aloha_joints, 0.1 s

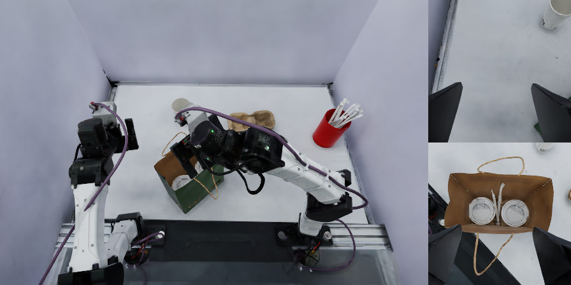R joints 76 101 132 -74 24 20, 153 69 370, 56 55 -62, 71 -71 2, 92. L joints 7 49 61 -43 1 0, 262 338 276, 86 10 -50, 12 -99 0, 92. Camera -177 19 965, 52 1 -86, 0 -100 -1
[0.121, 0.848, 1.061, -0.747, 0.016, -0.002, 0.99, 1.328, 1.767, 2.297, -1.288, 0.427, 0.352, 0.99]

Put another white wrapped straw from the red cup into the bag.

[0.121, 0.848, 1.061, -0.747, 0.016, -0.002, 1.00, 1.329, 1.764, 2.309, -1.288, 0.426, 0.352, 1.00]
